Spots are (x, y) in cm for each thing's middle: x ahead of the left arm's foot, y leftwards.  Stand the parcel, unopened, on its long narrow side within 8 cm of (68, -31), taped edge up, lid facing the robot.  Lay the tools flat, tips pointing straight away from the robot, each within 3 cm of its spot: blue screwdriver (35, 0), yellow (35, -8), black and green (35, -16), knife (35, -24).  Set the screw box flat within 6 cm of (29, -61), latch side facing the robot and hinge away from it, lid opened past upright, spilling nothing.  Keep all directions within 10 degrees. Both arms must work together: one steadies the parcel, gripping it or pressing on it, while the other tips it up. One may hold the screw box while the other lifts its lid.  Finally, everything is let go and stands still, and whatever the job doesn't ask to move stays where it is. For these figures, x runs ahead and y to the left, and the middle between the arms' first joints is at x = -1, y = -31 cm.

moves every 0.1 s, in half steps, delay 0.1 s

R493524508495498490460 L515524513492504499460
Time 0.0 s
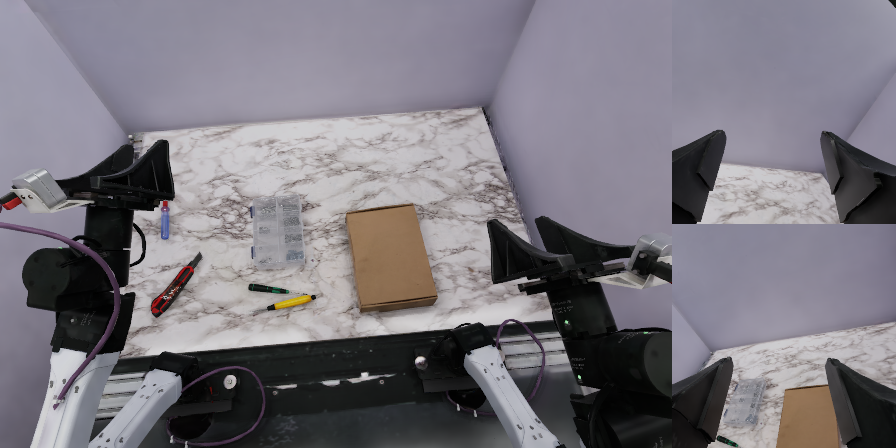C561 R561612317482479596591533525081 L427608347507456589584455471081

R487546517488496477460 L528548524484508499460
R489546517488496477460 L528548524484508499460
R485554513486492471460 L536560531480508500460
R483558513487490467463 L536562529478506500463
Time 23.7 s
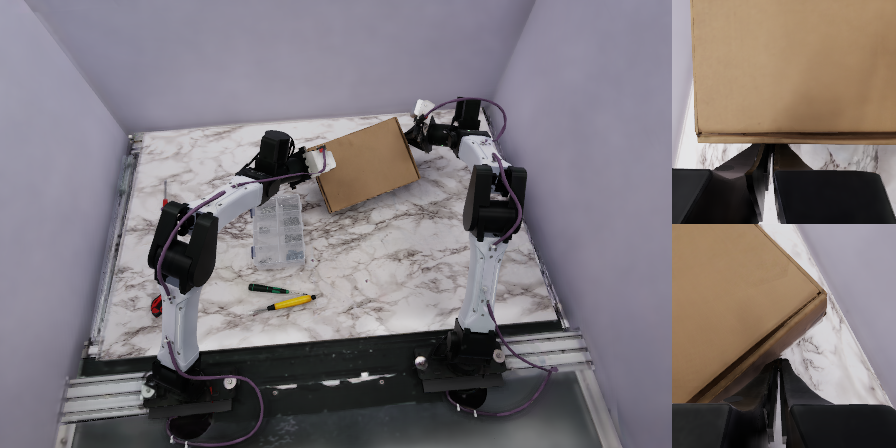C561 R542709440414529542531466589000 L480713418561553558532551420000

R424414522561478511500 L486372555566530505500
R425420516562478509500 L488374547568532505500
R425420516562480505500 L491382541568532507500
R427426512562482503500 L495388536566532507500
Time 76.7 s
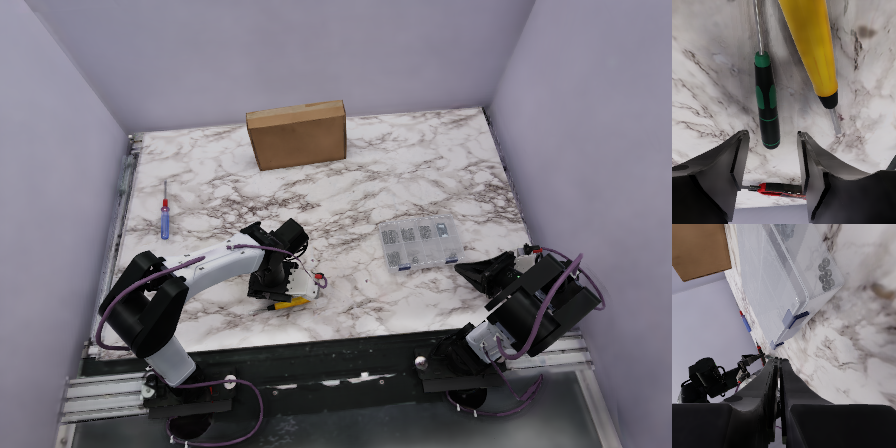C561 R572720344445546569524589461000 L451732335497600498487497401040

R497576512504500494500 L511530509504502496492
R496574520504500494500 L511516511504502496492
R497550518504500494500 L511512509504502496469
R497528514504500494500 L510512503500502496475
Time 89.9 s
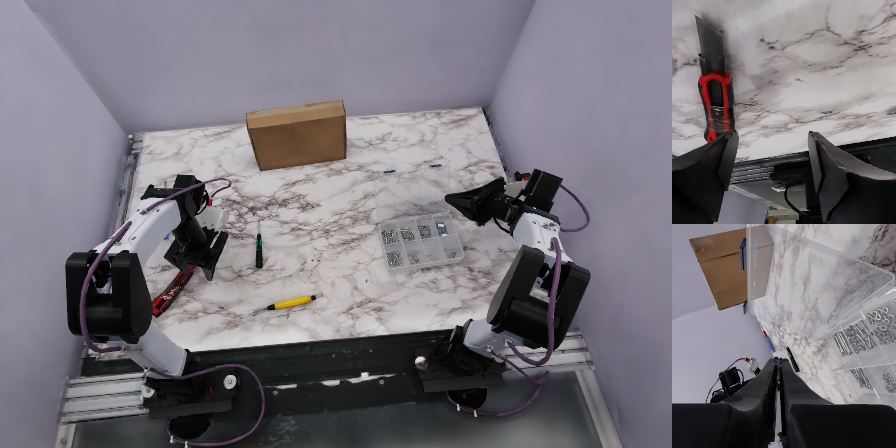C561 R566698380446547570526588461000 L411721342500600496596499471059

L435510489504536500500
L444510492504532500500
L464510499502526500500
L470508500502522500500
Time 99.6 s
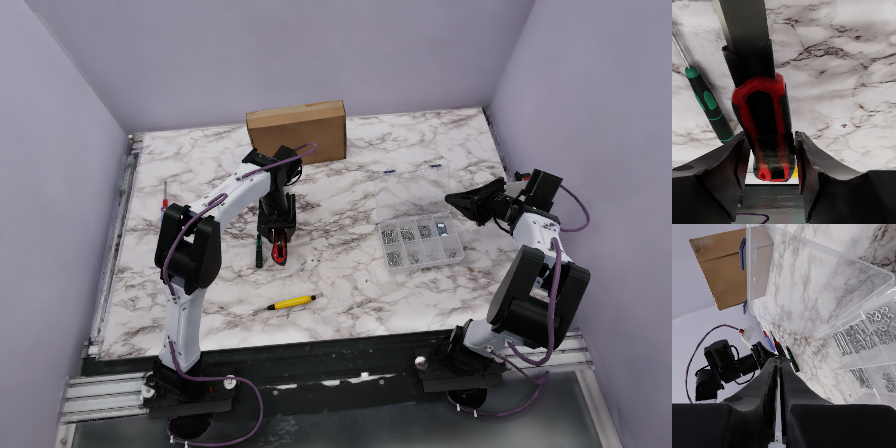C561 R566698380446547570526588461000 L460726367500600499600500507036

L528534504500492500490
L524530506
L520530506
L516534503
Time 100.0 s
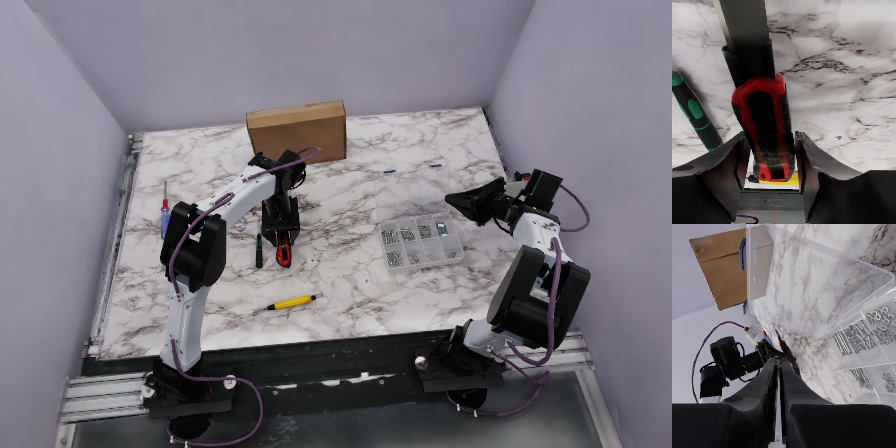C561 R566698380446547570526588461000 L462730367499600498599501511036

L512538499
L510540495
L509540491
L507536488
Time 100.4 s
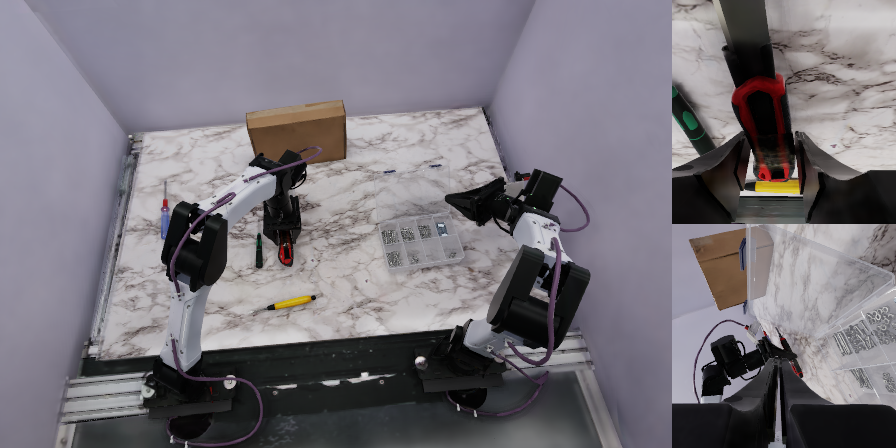C561 R566698380446547570526588461000 L463731369500600500599500511036

L507530488
L507528488
L507526488
L507526488
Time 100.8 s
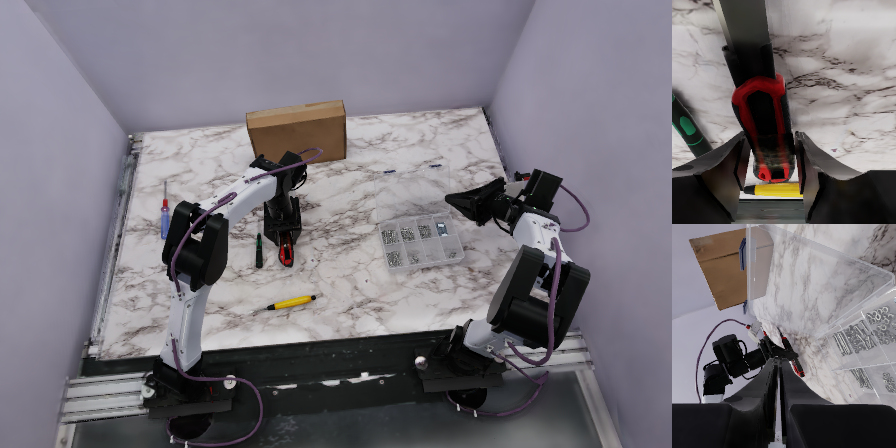C561 R566698380446547570526588461000 L463732369500600500599500511036

L507522488
L505514492
L502504498
hold
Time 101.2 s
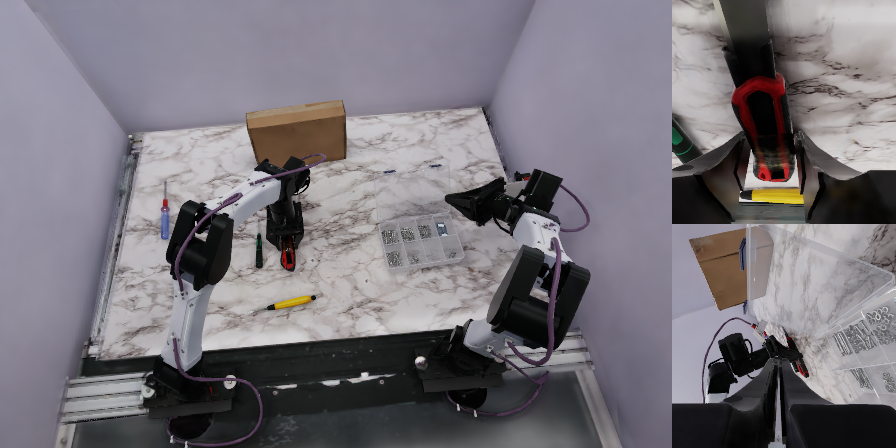C561 R566698380446547570526588461000 L464736367499600498599501511036

hold
hold
L500498502500500500524
L500498502500500500524
L500498502500500498520
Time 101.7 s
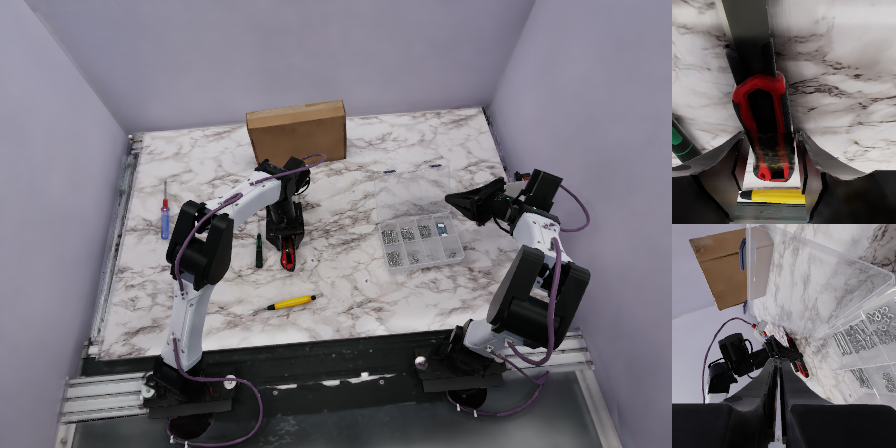C561 R566698380446547570526588461000 L464736367499600498599501511048

hold
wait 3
L497470492496502502500
L493444483492502503500
L493422481494492504500
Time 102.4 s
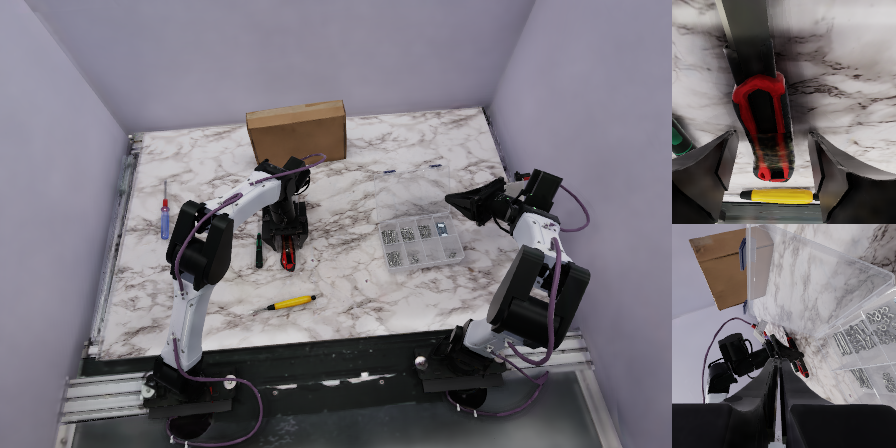C561 R566698380446547570526588461000 L464735367499600498599501511058

L495406486498484502500
L498418470500468500500
L503424456502458498500
L506436444506450498500
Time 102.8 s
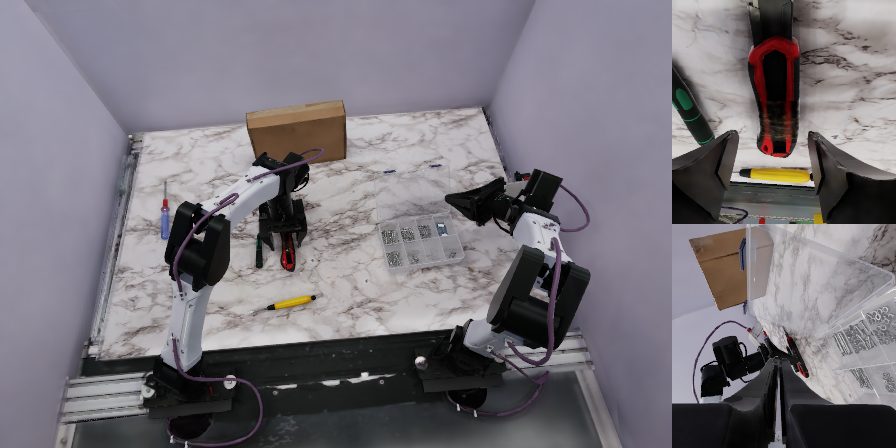C561 R566698380446547570526588461000 L463729365497600495598504518058

L507456432504446498500
L511474431504444498493
L517482437504444498493
L518484443506442496495
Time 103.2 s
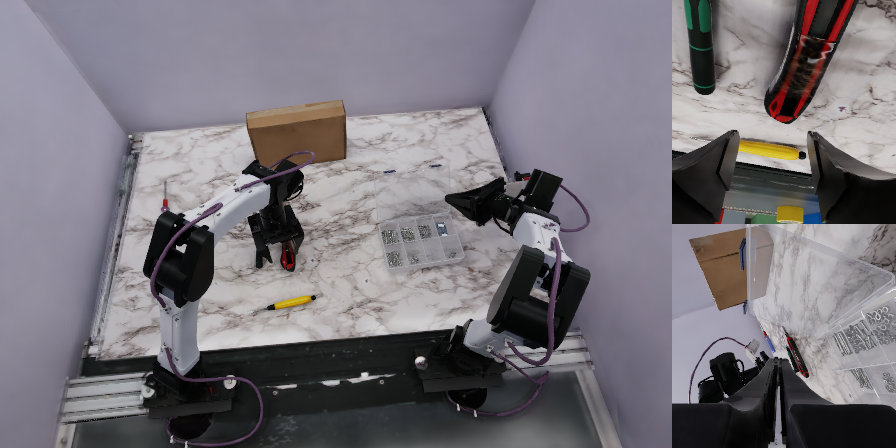C561 R566698380446547570526588461000 L463724354497600494591506542055

L520484447508442497500
L518484445508442497500
L520482447508442497500
L518484447508440497500
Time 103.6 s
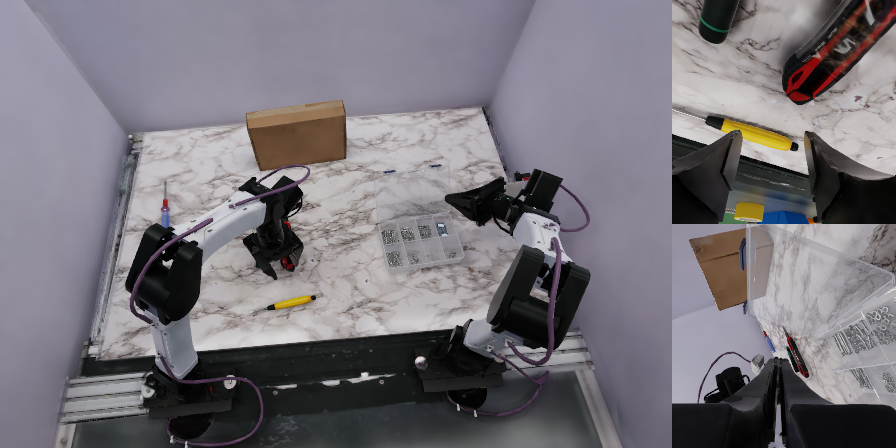C561 R566698380446547570526588461000 L464724344497600494577506563052

L516486447508440497500
L514488449506442496500
L514488455506448498500
L513490465506456498500
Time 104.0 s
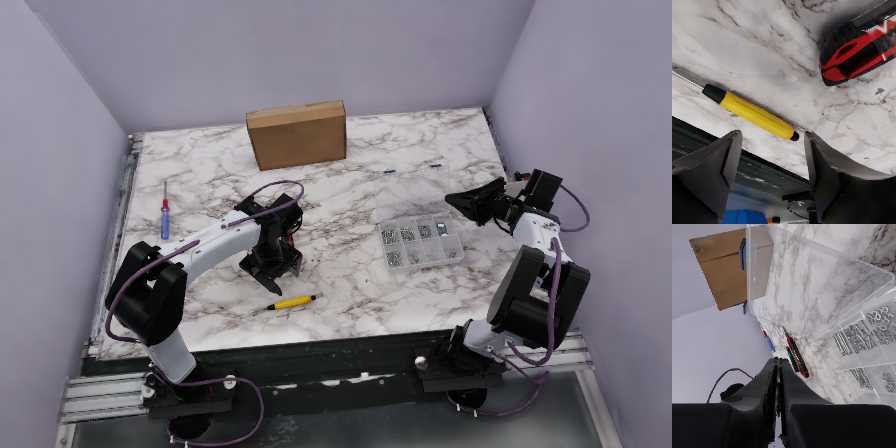C561 R566698380446547570526588461000 L466723335498600496558504581052

L508492477504468498500
L504494480504474498500
L501494482502476500500
L502494478502478500500
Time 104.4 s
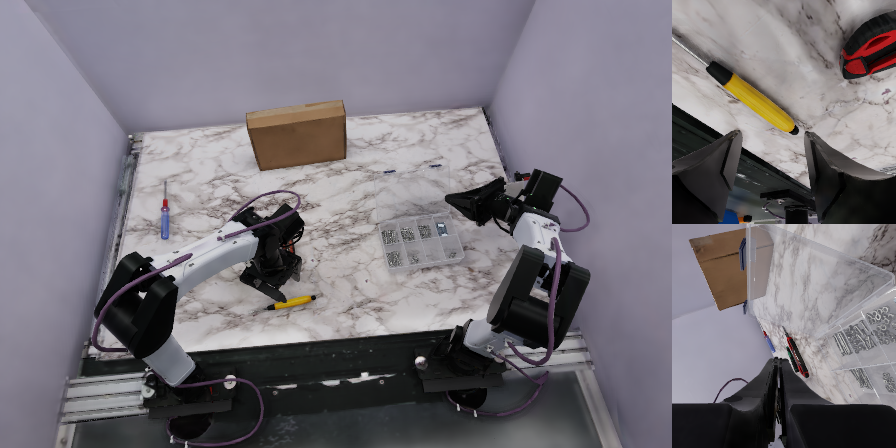C561 R566698380446547570526588461000 L467723331499600498545503589052

L502492476502480500500
L500494476502482500500
L498494476502482500500
L499494482502486500500
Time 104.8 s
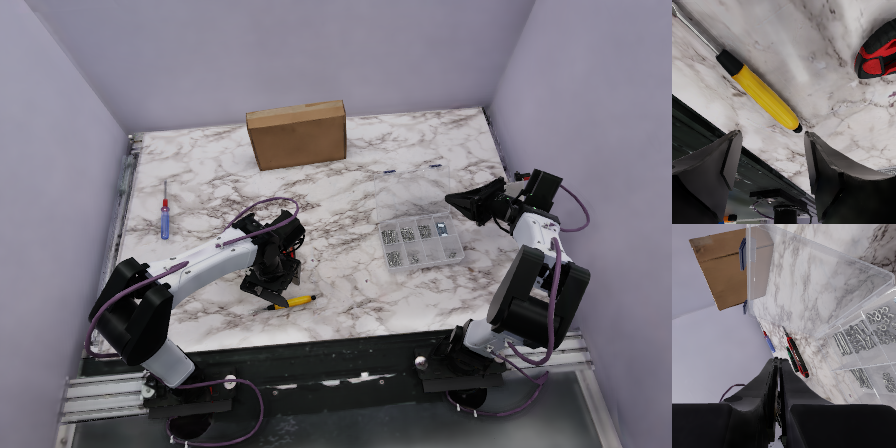C561 R566698380446547570526588461000 L468723328499600498537502593052

L497494488502490500500
L496494494502494500500
L496494494
L494494494
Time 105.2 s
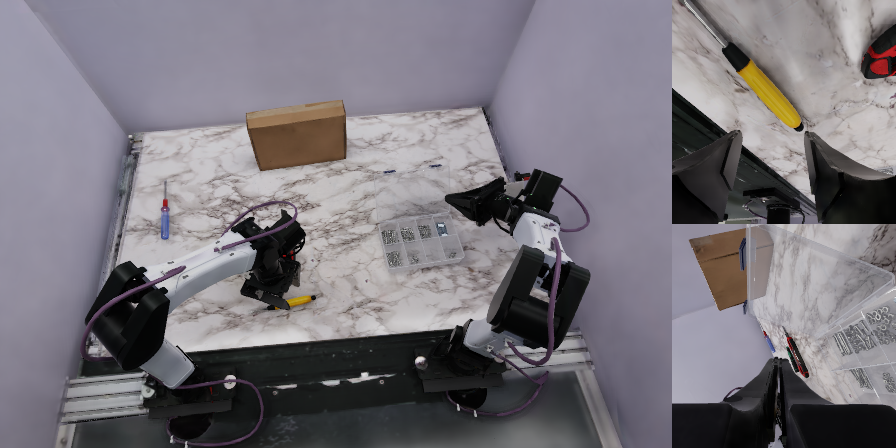C561 R566698380446547570526588461000 L469723327500600498532502595052

L494494494
L494494494
L496498494
L496500496
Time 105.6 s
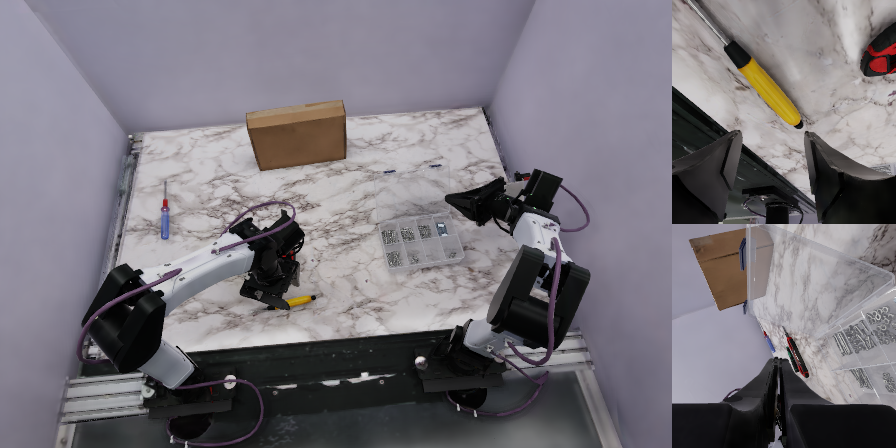C561 R566698380446547570526588461000 L469722327500600499532500595052

L496502498
L496502500
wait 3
L502526502504500498500
L506548504506500494500
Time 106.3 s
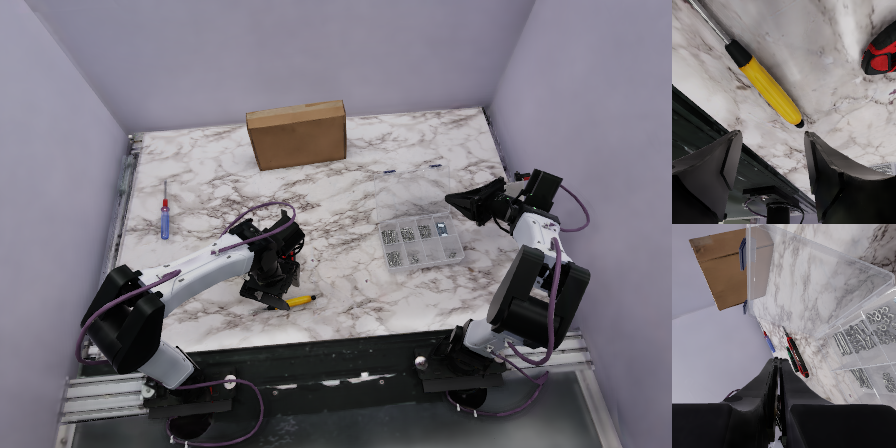C561 R566698380446547570526588461000 L468722327500600500532500595052

L504570502506500494500
L511576509506500494500
L511568509504500496500
L506562504500500500500
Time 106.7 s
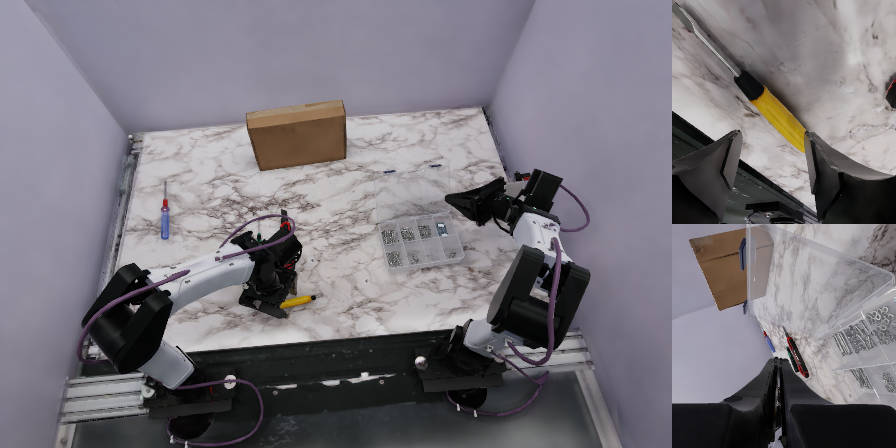C561 R566698380446547570526588461000 L466731324500600499532501595052

L506540504500500500490
L508522507500500500490
L506514506500500500493
L504514502
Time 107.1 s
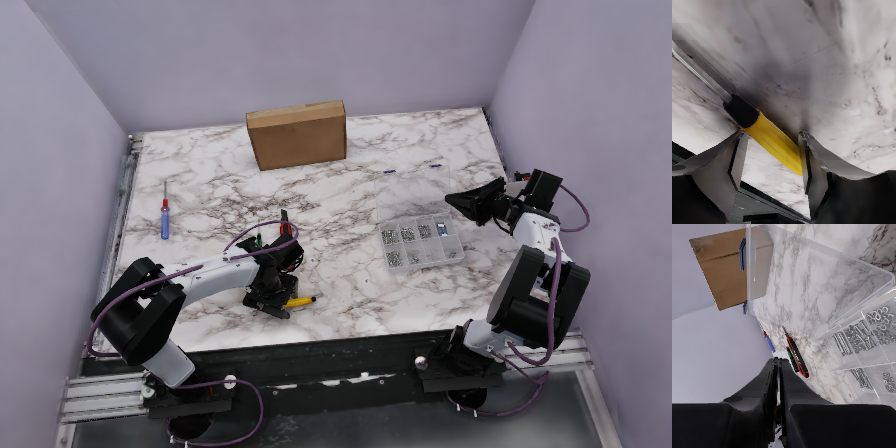C561 R566698380446547570526588461000 L467736325500600500532500595043

L504514502
L504514502
L504514502498500502466
L504514502498500502466
L502514498498502502476
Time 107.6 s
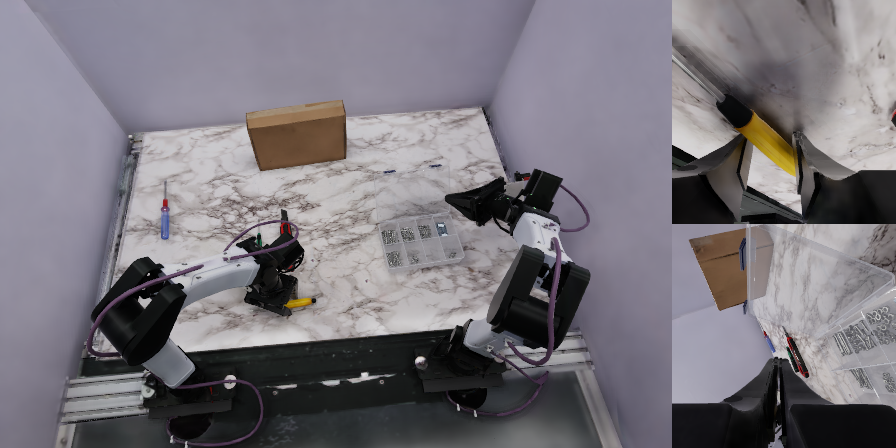C561 R566698380446547570526588461000 L467736326500600501531499595026

L496512494496502502490
L496512494496502502490
L496514494496502502490
L496498494
L496484494
L496464494
L500444496
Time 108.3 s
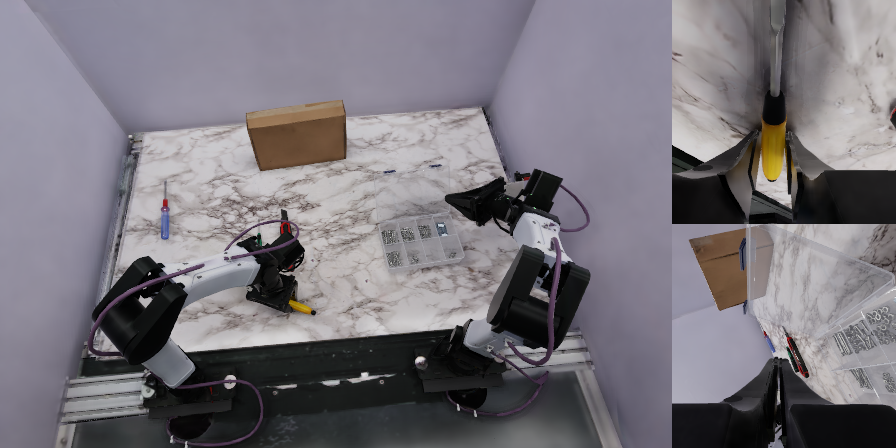C561 R566698380446547570526588461000 L467736326500600501531499595019

L500424498
L508406505
L508418507504502494490
L506436502504502494490
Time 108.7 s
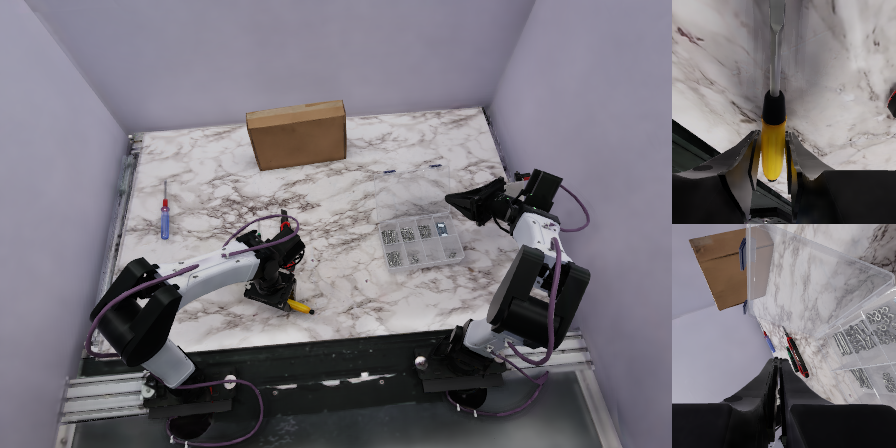C561 R566698380446547570526588461000 L467730325498600498531502595019

L502458498
L502466498
L506466502
L508466505504502494490
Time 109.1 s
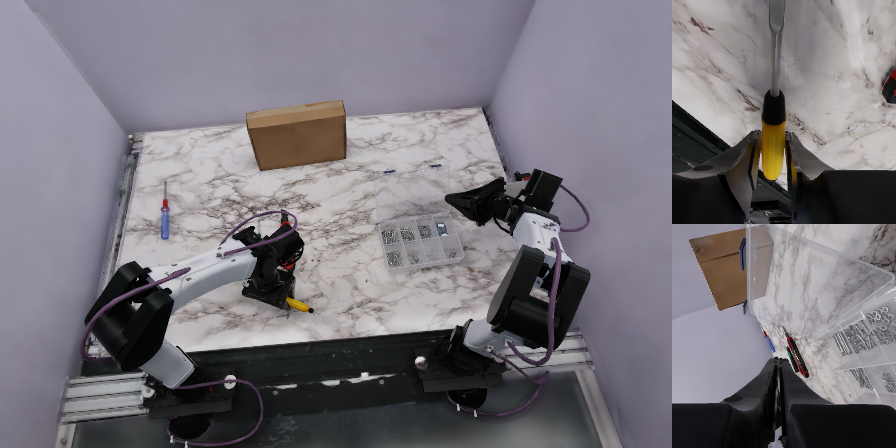C561 R566698380446547570526588461000 L466728325497600498531503595019

L510468507504502494490
L510476507504500494490
L504490502
hold
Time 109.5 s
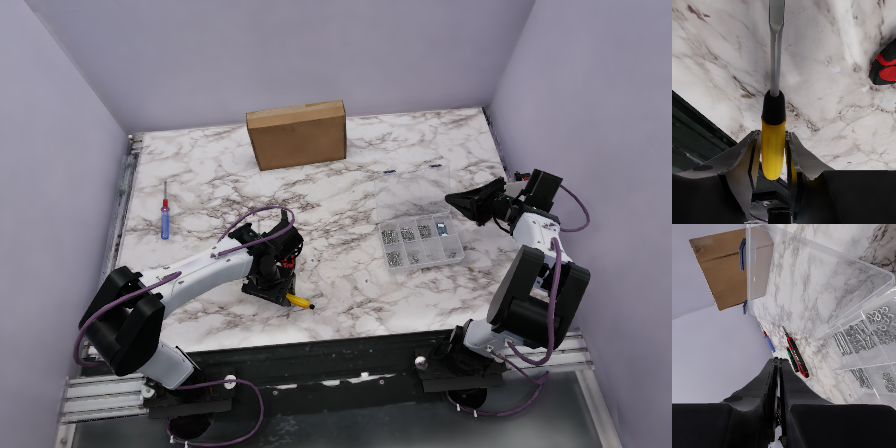C561 R566698380446547570526588461000 L467724326500600500531500595019

L500504498
L500504498
L500504498
L500504498
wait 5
L479504516500516502490
L457504535500530502490
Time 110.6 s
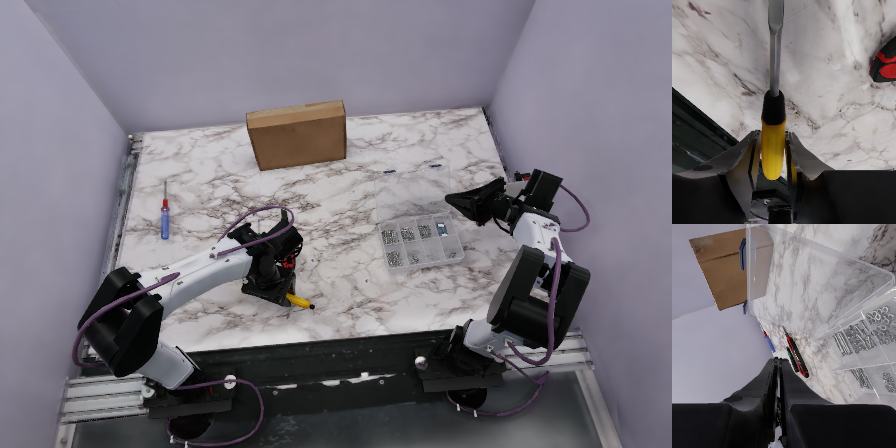C561 R566698380446547570526588461000 L467723326500600500532500595019

L440504550500544502490
L433504561500552502490
L439500563500560500490
L443496564502564500490
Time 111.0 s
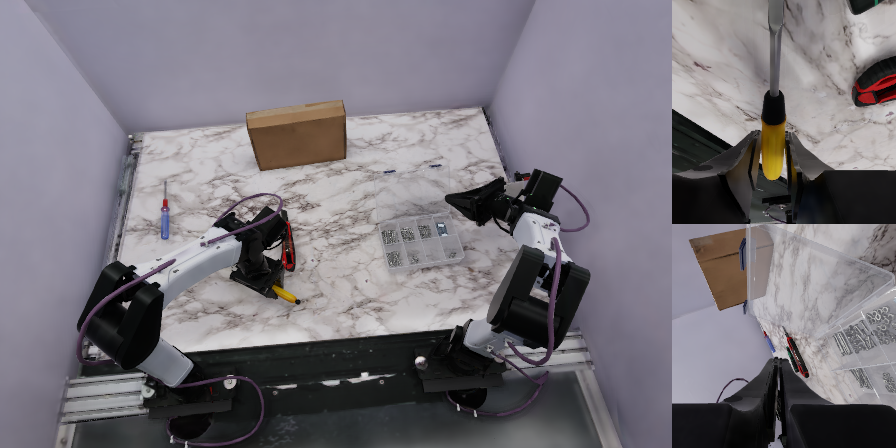C561 R566698380446547570526588461000 L459724332500600499546501589019

L439496561502564500490
L437498559500564500490
L435500559500564500490
L433500559500564502490
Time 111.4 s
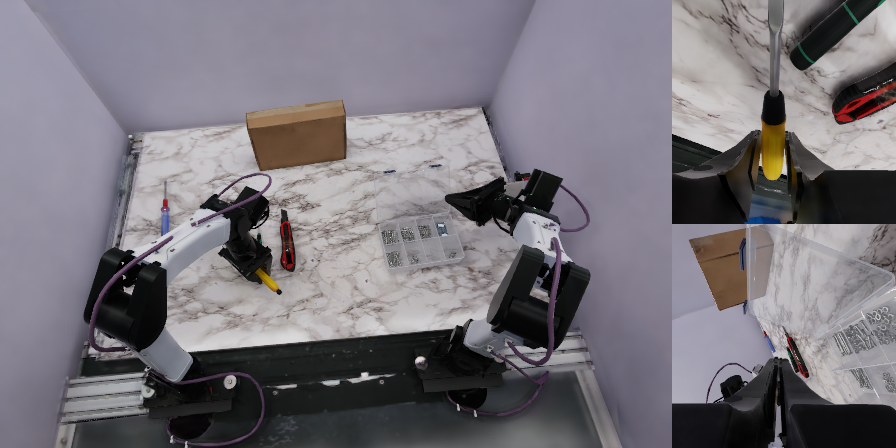C561 R566698380446547570526588461000 L450724341500600500567500574019

L433500557500564502490
L433498557500564502490
L431498559498562502490
L429498559498562502490
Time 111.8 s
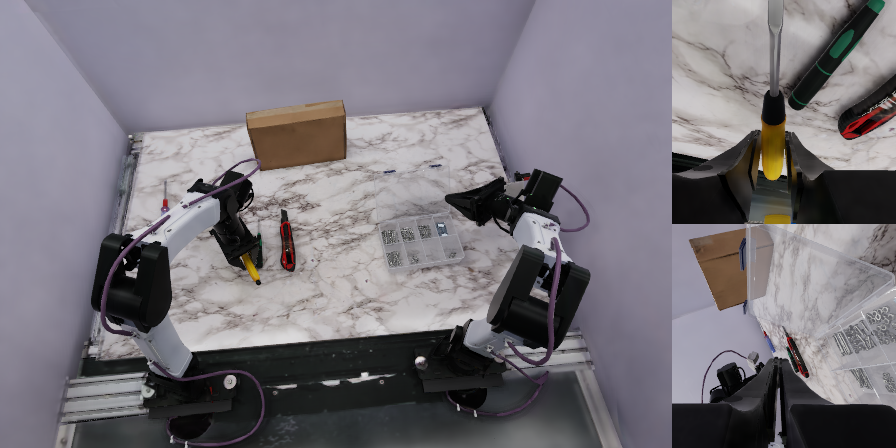C561 R566698380446547570526588461000 L440724350500600500585500553019

L429502559498562500490
L432506555498560500490
L451506538498546500490
L464520527498538502490
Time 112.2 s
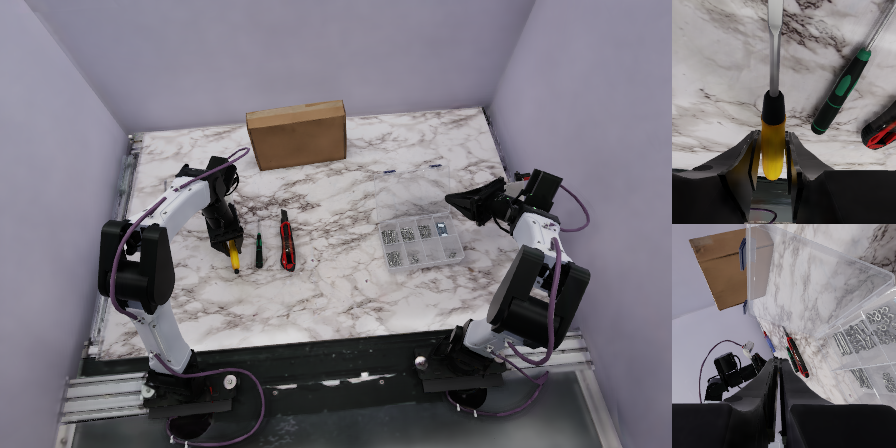C561 R566698380446547570526588461000 L430724359500600500595500530019

L477530516500532502490
L481536517500528500490
L483536519500522500490
L485536517502514500490
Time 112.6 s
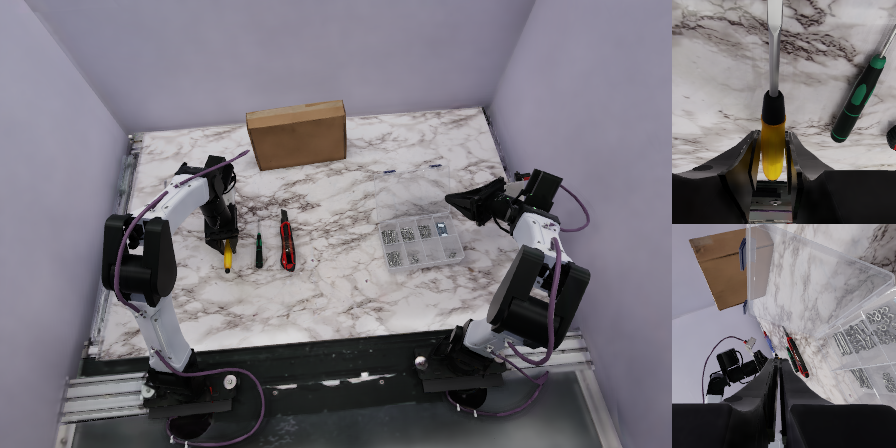C561 R566698380446547570526588461000 L427727361500600498599500515019

L487534513502508500490
L491532511
L492534505
L492538499
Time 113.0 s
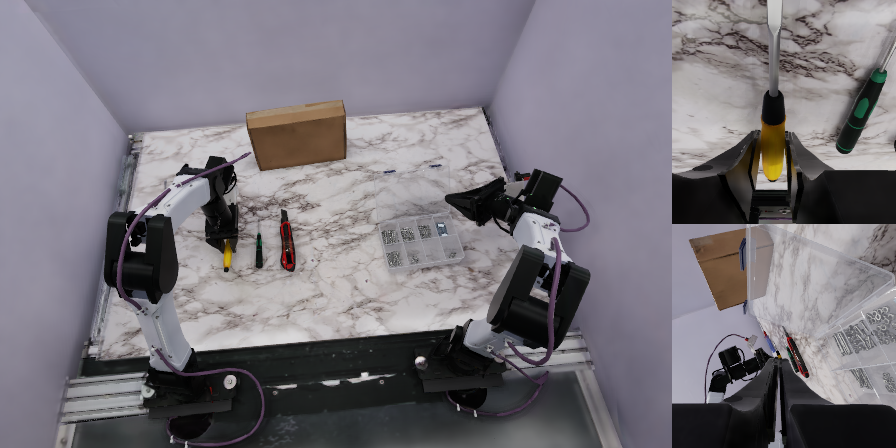C561 R566698380446547570526588461000 L426730363500600499599500511019

L490540497
L490534499
L492526499
L492522499
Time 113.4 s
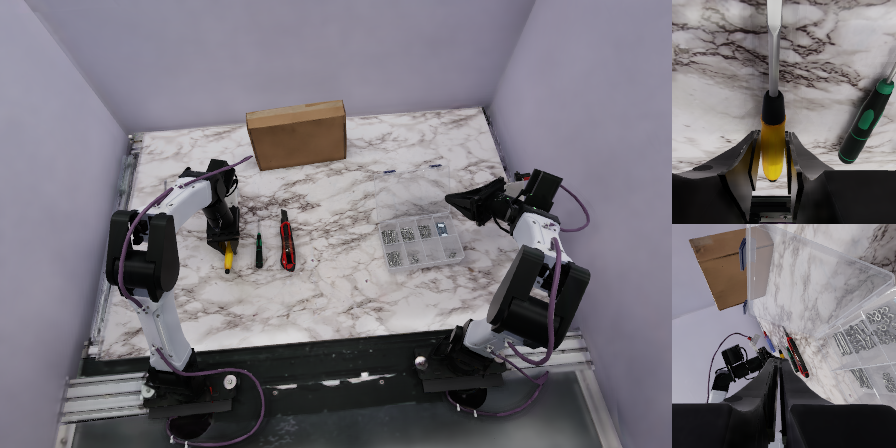C561 R566698380446547570526588461000 L426733363500600499599500510019

L492520497
L490518497
L490518495
L492516497
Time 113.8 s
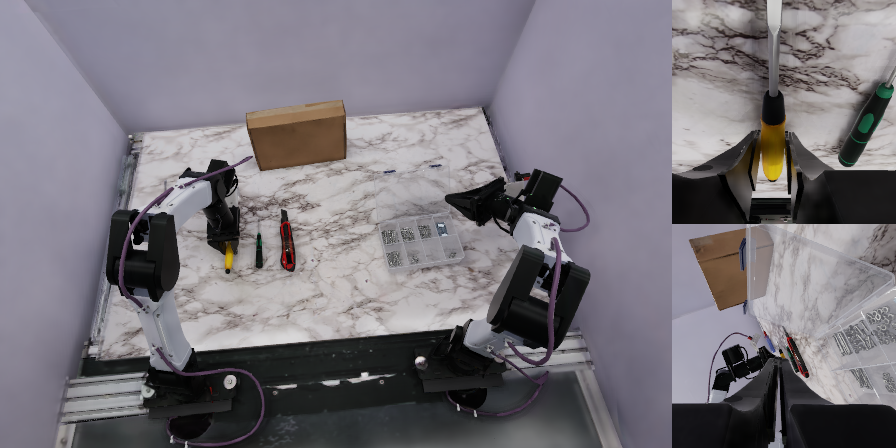C561 R566698380446547570526588461000 L426733363500600499599500510019

L494512498
L498506500
hold
hold
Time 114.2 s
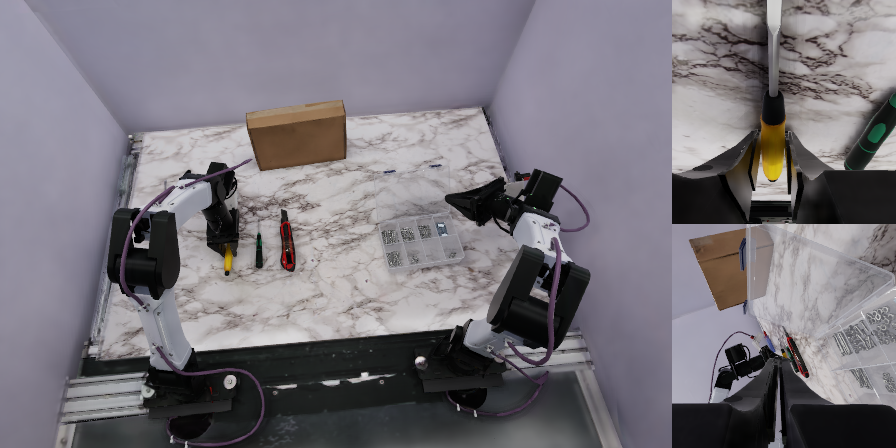C561 R566698380446547570526588461000 L425735362500600498599500510019

hold
L500498500500500500524
L500498500500500500524
L500498500500500500520
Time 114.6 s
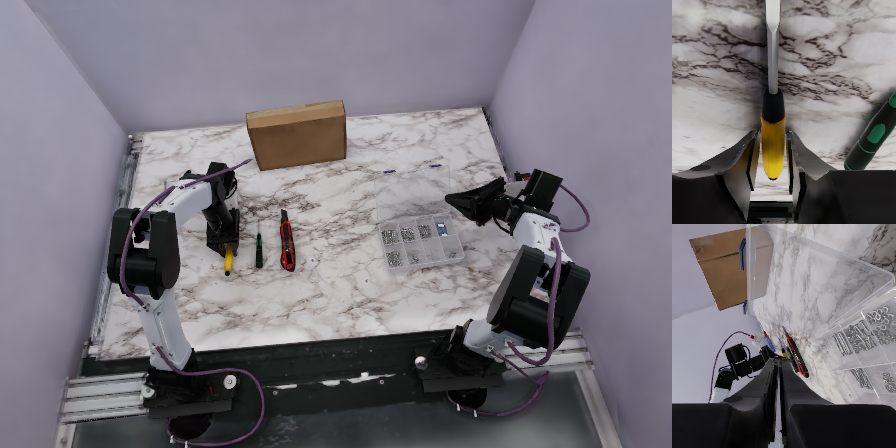C561 R566698380446547570526588461000 L425735362500600498599500510031

hold
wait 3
L499470490496500502500
L497444482492500501500
L491418487492498501500
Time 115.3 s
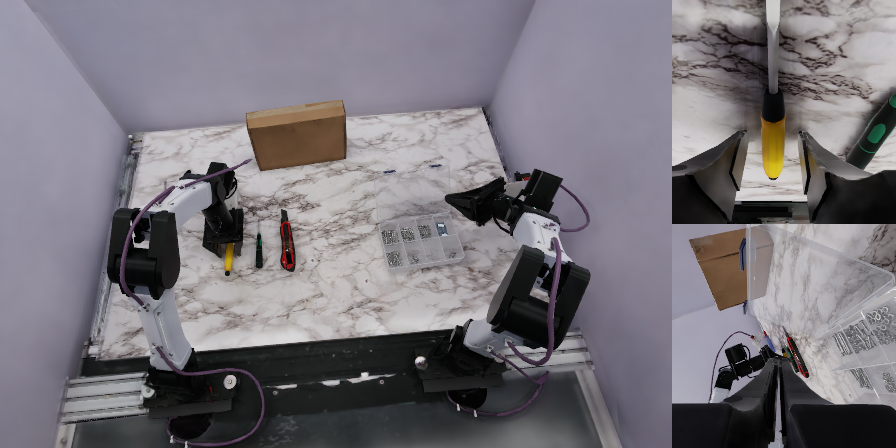C561 R566698380446547570526588461000 L425735362500600497599500510041

L486396503
L462408525506498500500
L439428533508496499500
L423452534506496498500
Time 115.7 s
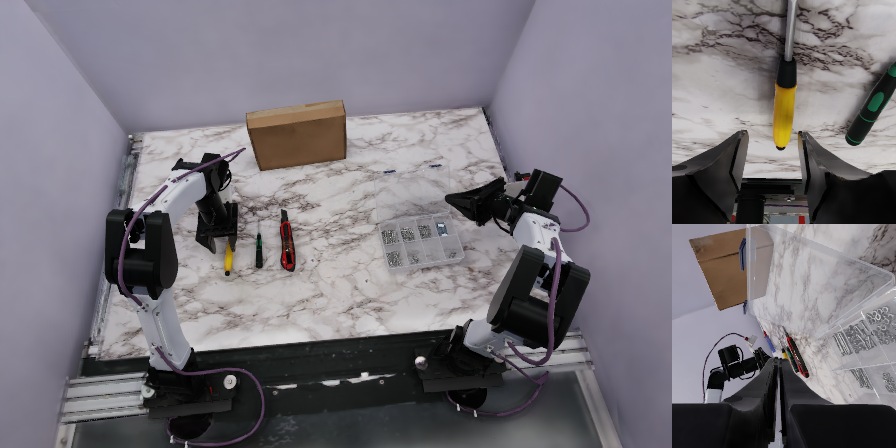C561 R566698380446547570526588461000 L422727362500600494599501512041

L417466538
L421478542504500500500
L425492542
L425496540500502500500
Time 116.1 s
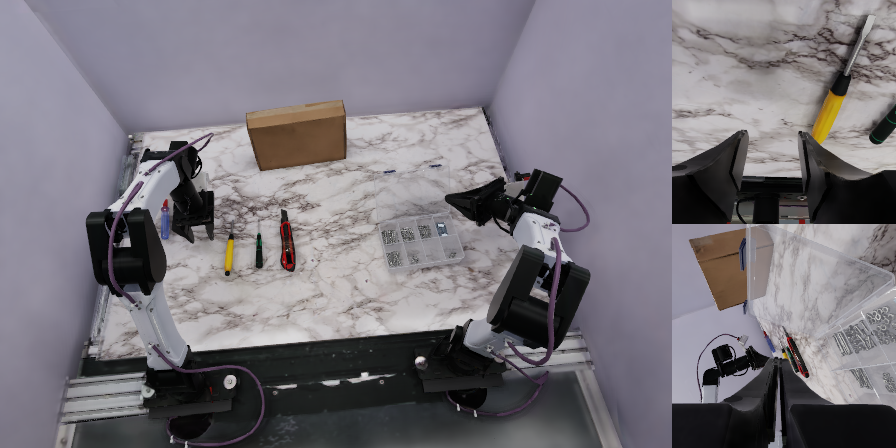C561 R566698380446547570526588461000 L409723368500600497599500516041

L423494542
L423490542502500500500
L423490542
L450490528
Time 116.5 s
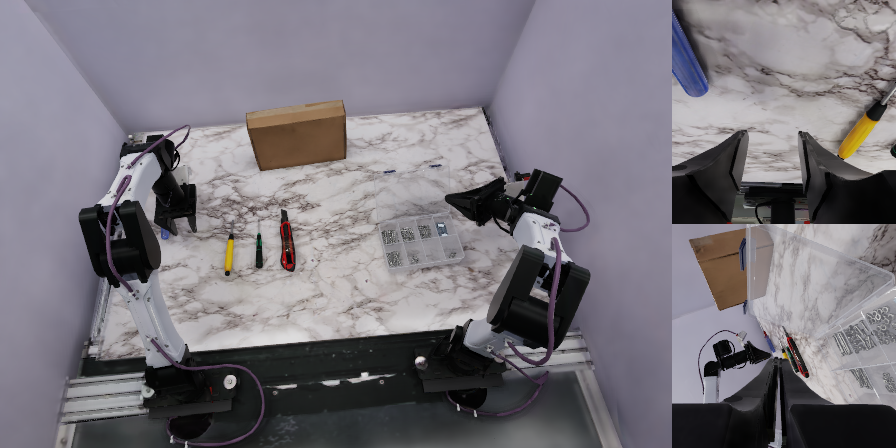C561 R566698380446547570526588461000 L396723374500600498598500518041

L454492525500502500500
L460490521
L456490525
L466492519
